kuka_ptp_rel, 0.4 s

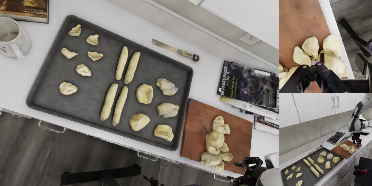R joints -52 8 -4 -145 1 152 -106, 253 -384 109, 0 0 -100, -74 68 0, 59. Camera 449 200 724, 19 -32 -93, -7 -95 32

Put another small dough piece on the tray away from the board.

PTP_REL {A1 -0.81, A2 6.56, A3 0.88, A4 0.95, A5 0.79, A6 5.43, A7 -1.08}
GRIP(58.3)
